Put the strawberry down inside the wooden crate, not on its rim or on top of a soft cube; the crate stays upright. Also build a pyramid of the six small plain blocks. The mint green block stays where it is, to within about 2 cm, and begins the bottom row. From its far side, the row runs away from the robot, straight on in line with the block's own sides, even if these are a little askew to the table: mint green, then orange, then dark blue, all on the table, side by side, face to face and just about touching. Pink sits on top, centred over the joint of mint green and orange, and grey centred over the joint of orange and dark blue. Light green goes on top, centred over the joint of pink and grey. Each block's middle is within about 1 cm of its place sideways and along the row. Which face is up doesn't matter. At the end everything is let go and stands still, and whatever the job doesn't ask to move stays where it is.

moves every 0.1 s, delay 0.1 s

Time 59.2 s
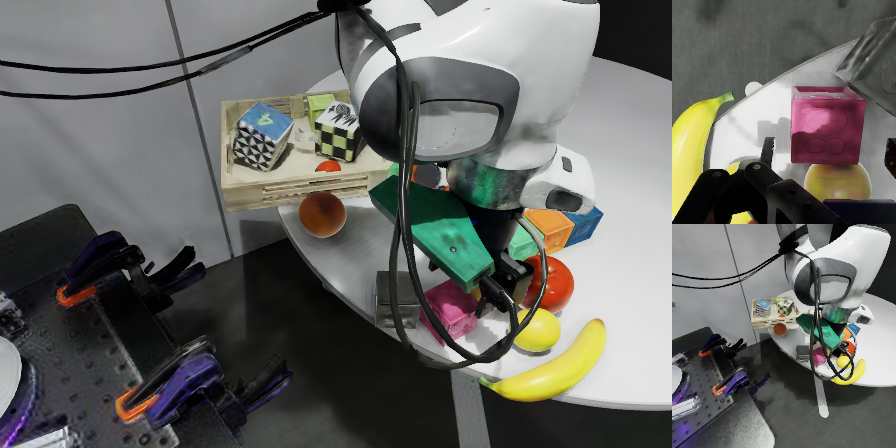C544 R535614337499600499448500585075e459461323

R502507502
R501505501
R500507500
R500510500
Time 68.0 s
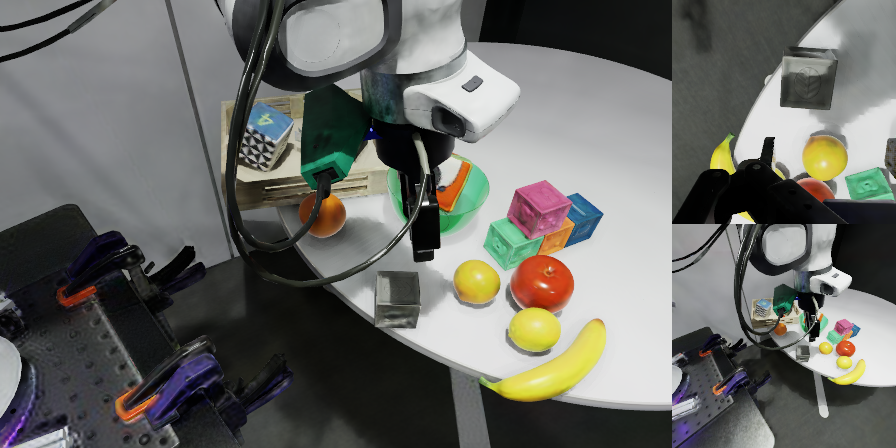C544 R520593343515599499500501600075e437446321

R494511496500502498500
R495512497500502499500
R495510499500502499500
R498505500
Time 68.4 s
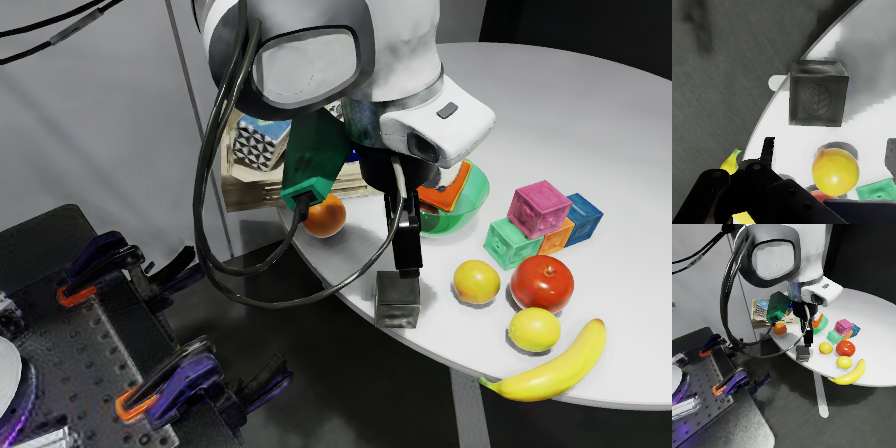C544 R519598341516599499504501600075e439447323

R498505499
R498507499
R499508499
R499508500
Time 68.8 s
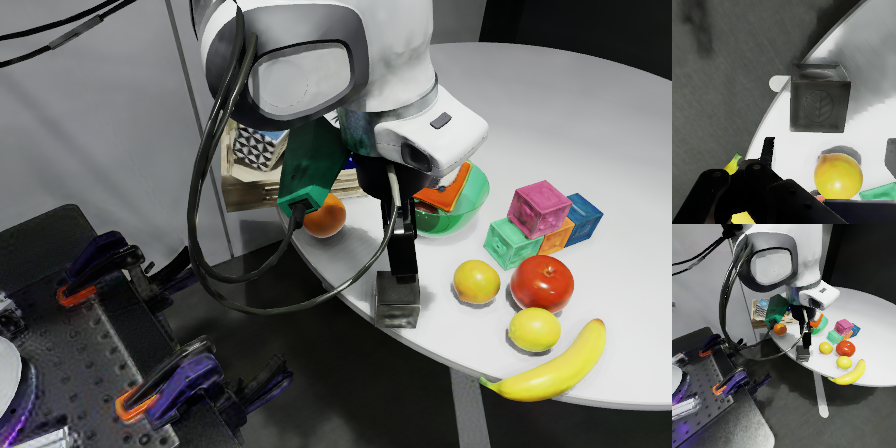C544 R518600341517599499504501600075e440448324

R500505500
R500502500
hold
hold
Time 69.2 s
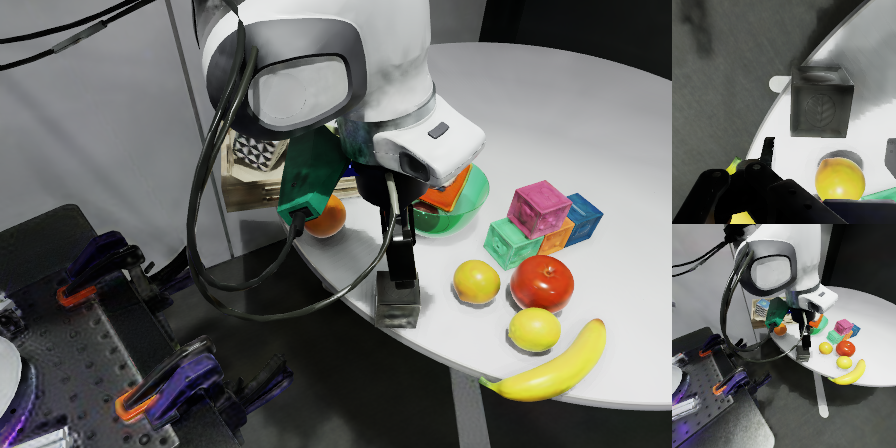C544 R518601341517599499504501600075e441449324

hold
hold
hold
R499514500500501500500
R499526500
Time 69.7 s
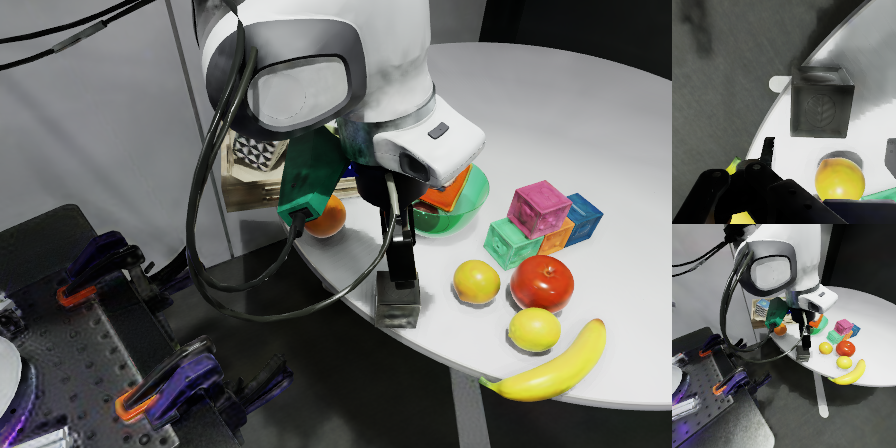C544 R518602341517599499504500600075e443450325

R501524500
R502518501
R501513502
R500518500
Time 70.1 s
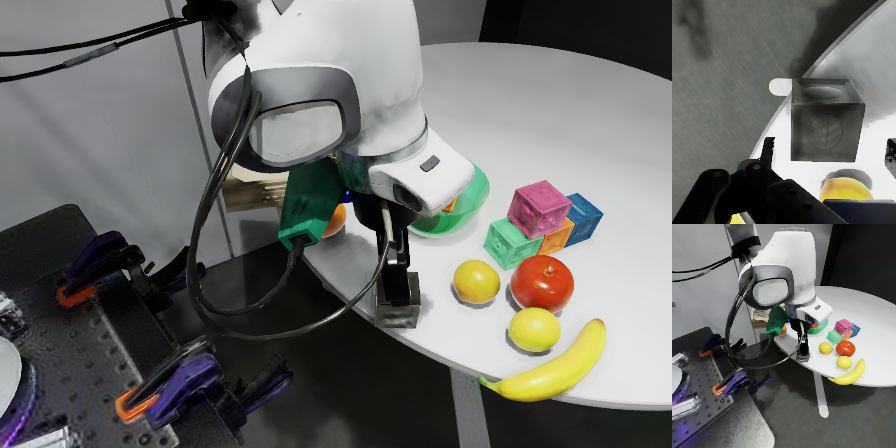C544 R517611341517599499505501600075e448455328

R502517500
R501507501
R501504501
R501506500
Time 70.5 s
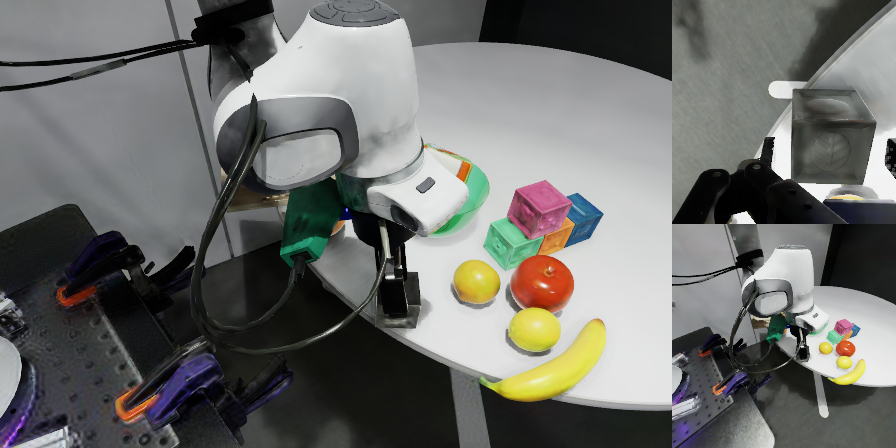C544 R517616341517599499505501600075e452458329

R501509500
R502509500
R501508501
R501506501
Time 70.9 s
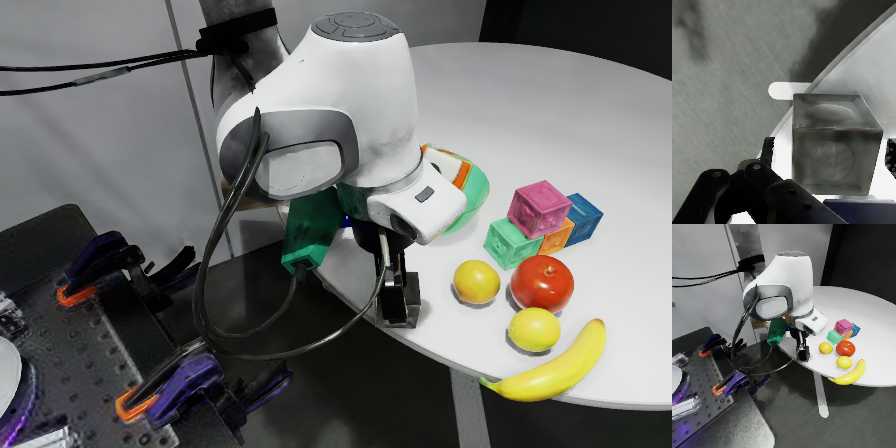C544 R517619341517599499505501600075e454460329

R501504500500500500460
R501503500500500500460
R501501500501500500460
R501501501500500500460
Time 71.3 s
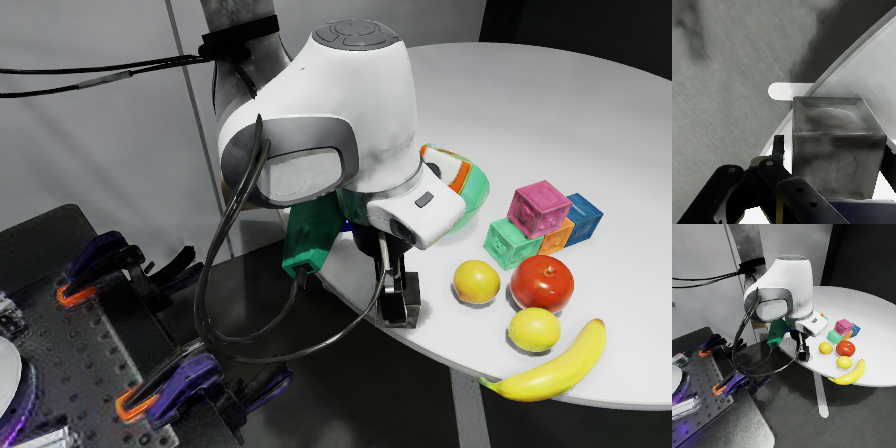C544 R518620341517599499505500600054e455461329

R501501500500500500460
R501501500500500500460
R501501500500500500460
R501501500500500500460
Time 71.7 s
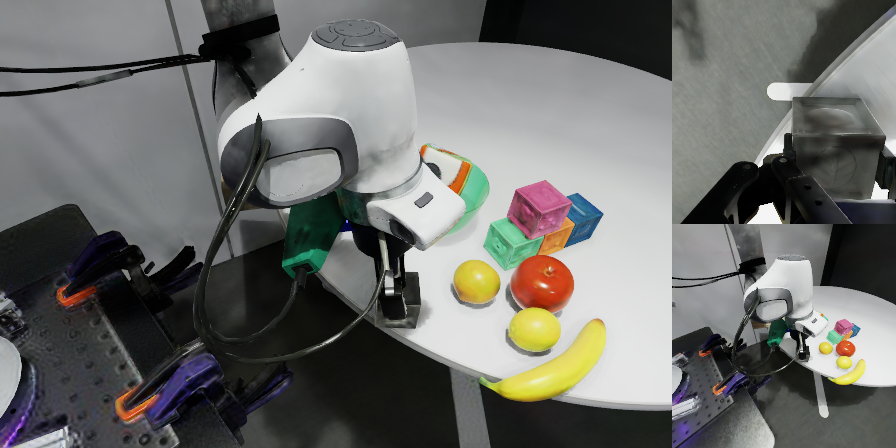C544 R518620341517599499505500600049e455461329

R501501500500500500460
hold
R501488500
R501476500
R500459500
